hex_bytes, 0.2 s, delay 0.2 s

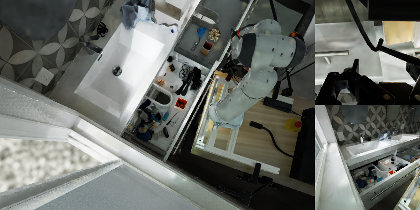R 441 1286 551, -34 92 18, -53 -3 -85, 88. Camera 1194, 0 98 21, 100 0 0

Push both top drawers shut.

80080080080080080000A
